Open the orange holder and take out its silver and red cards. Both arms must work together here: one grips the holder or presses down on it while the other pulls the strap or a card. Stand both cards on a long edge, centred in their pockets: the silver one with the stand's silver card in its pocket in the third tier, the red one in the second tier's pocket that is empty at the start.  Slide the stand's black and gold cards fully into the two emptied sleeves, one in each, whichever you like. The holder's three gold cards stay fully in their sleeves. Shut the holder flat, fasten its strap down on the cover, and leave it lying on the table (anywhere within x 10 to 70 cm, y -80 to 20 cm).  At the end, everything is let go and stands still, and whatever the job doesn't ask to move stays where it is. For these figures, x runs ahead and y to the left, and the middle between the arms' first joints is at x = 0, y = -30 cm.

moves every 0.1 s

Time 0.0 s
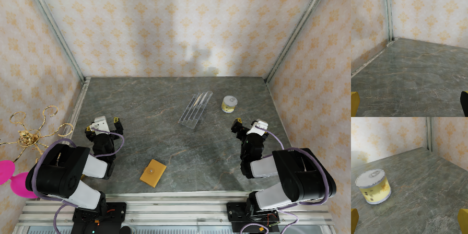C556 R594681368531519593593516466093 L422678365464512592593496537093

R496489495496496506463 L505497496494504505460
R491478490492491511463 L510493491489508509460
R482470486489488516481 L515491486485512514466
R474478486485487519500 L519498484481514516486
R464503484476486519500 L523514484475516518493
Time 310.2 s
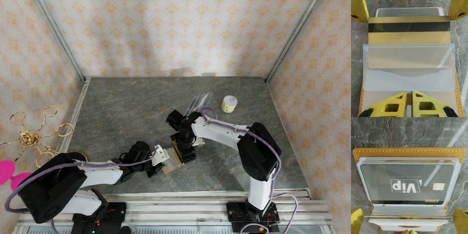C556 R511700334484598491545499411084 L495704327566566535546502411000

R505498502501501497500 L492512494496499505500
R505498502501501497500 L492512493496499505500
R505498502501501498500 L492512494496499505500
R504498502 L492512494496499505500
R504499501 L491512494496499505500
R504498501 L492512494496499505500
R504499501 L492512494496499505500
R504499501 L492512493496499505500
R503499501 L492512494496499505500
R503499501 L492512494496499505500
R503499501 L492512494496499505500
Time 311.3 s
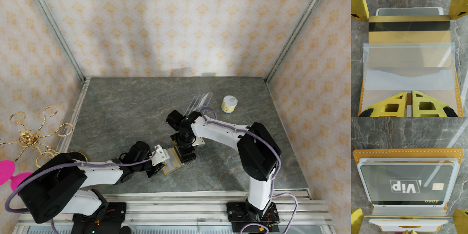C556 R511699334485599492544499410084 L495704327566566535546502411000

R502499500 L492512494496499505500
R502499500 L492512494496499505500
L492512494496499505500
L492512494496499505500
L492512494496499505500
L492512494496499505500
L492512494496499505500
L492512494496499505500
R499499498 L492512494496499505500
R497500498 L492512494496499505500
R496501497 L492512494496499505500
R495502497 L492512494496499505500
R493502497 L492512494496499505500
R492503496 L492512494496499505500
R492502497 L492512494496499505500
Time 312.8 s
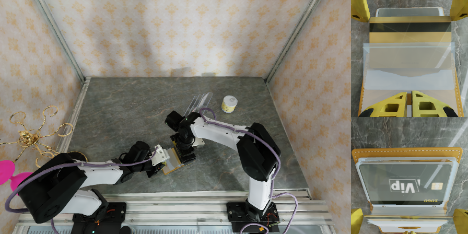C556 R511700334486599493544499410084 L495704327566566535546502411000

R493503498 L492512494496499505500
R494503498 L492512494496499505500
R494503499 L492512494496499505500
R494503499 L492512494496499505500
R494503499 L491512494496499505500
R494503499 L492512494496499505500
R495503499 L492512494496499505500
R495503499 L492512494496499505500
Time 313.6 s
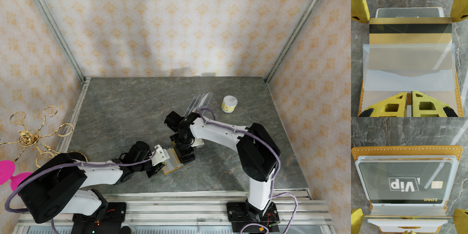C556 R511700333487599493544500410084 L495704327566566535546502411000

R495502499 L492512494496499505500
R496503500 L492512494496499505500
R497502500 L492512494496499505500
R498502500 L492512494496499505500
R498502500 L492512494496499505500
R498502500 L492512494496499505500
R499501500 L492512494496499505500
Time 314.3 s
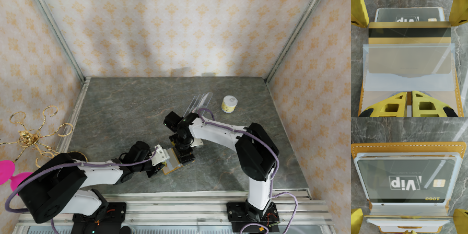C556 R510700333486599493544499410084 L495704327566566535546502411000

L492512494496499505500
L492512494496499505500
L492512494496499505500
R499501499 L492512494496499505500
R497502499 L492512494496499505500
R495503498 L492512494496499505500
R493503497 L492512494496499505500
R494503497 L492512494496499505500
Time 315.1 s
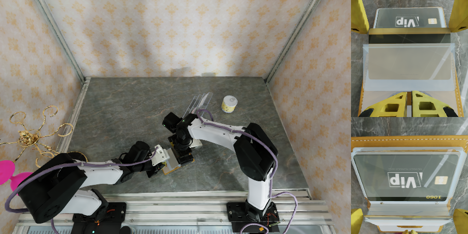C556 R508701333486599492544499410084 L495704327566566535546502411000

R497501499 L492512494496499505500
L492512494496499505500
L492512494496499505500
L492512494496499505500
L492512494496499505500
L492512494496499505500
L491512494496499505500
R501500500501500499514 L492512494496499505500
R501500501501500499507 L492512494496499505500
